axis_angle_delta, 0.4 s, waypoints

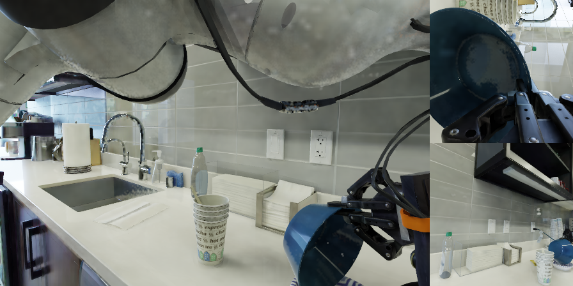R 526 -309 196, 33 92 -23, 8 22 97, 4. Camera 83 -418 341, 75 66 -9, 66 -75 1

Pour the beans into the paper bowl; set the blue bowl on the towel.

position: 1.2 3.9 1.5; rotation: -0.94 0.33 0.01 16.9; gripper: 0.0
